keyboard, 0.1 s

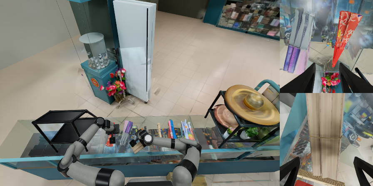R 13 1081 459, 7 100 7, -57 -2 82, 88. L -221 1009 499, -2 99 17, -99 0 -12, 39. Camera 1166, -1 73 68, 100 1 0

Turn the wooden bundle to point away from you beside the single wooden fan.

R> f15 w1 z2
